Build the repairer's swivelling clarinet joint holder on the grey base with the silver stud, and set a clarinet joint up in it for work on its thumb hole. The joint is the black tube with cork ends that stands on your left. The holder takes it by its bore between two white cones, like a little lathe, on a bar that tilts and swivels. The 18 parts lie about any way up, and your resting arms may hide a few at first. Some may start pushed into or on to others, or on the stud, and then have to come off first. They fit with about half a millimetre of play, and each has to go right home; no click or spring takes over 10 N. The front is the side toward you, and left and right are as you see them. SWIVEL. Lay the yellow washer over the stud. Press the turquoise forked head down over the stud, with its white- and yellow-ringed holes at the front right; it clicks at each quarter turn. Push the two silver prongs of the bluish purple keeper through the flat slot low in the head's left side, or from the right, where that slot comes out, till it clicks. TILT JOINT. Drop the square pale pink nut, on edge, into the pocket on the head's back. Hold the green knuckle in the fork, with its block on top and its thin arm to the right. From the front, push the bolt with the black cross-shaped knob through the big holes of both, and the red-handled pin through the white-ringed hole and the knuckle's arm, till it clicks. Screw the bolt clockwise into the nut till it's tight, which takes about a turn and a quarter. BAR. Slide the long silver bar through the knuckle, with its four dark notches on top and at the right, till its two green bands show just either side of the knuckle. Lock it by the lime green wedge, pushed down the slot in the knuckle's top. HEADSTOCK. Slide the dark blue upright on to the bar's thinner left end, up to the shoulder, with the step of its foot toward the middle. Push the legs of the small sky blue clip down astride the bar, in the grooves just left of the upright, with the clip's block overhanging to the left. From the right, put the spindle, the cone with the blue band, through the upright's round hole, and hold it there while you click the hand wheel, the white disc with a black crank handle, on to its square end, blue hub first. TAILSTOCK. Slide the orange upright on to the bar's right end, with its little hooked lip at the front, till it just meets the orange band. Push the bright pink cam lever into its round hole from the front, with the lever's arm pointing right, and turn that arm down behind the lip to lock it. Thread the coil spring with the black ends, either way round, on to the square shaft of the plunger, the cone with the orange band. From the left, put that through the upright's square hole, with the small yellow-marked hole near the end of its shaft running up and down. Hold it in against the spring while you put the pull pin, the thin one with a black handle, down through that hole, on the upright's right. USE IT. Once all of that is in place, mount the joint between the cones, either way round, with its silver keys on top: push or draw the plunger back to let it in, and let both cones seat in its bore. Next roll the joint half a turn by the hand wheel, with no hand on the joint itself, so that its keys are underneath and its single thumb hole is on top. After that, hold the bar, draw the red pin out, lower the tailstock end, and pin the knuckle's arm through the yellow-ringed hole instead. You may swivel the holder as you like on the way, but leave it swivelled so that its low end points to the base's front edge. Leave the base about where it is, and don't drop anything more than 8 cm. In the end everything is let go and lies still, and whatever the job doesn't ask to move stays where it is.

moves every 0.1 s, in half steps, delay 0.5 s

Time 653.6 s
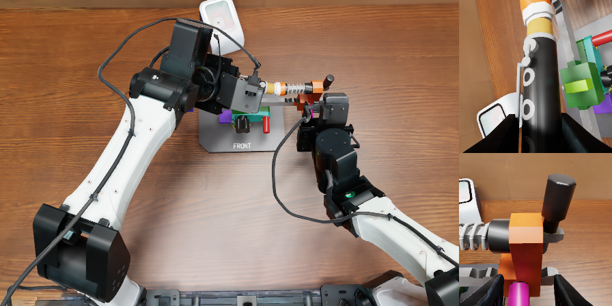C572 R544687338498535594600499503037 L502675343549574546480561423031

R498500511
R498500506
R499498504
hold
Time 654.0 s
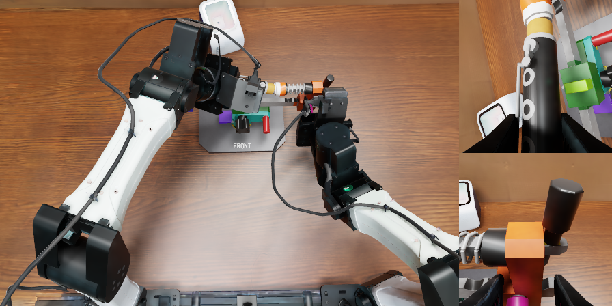C572 R544688341498534594600499503037 L502675343549574546480561423031

hold
R499498502502500501463
R499500502502500501463
R500500500500500500480
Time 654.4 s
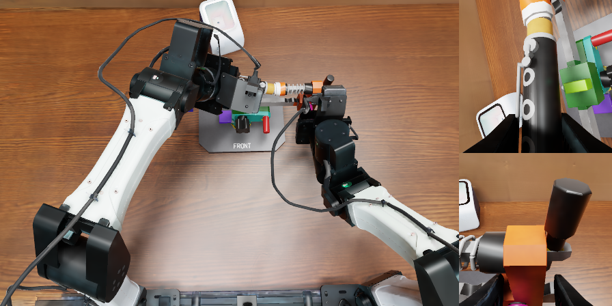C572 R544689342497535594600499503037 L502675343549574546480561423031

R500500500500500500480
R500500500500500500480
hold
hold
